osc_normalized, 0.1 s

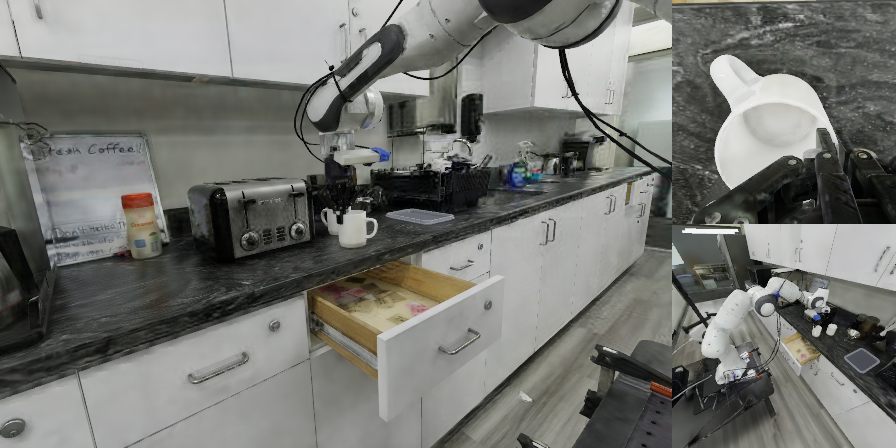R 755 -44 79, 1 -1 -100, 3 100 -1, 6. Camera 88 477 248, 78 -59 -21, -61 -79 -5

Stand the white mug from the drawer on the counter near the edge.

[0.000, 0.000, 0.000, 0.000, 0.000, 0.000, 1.00]
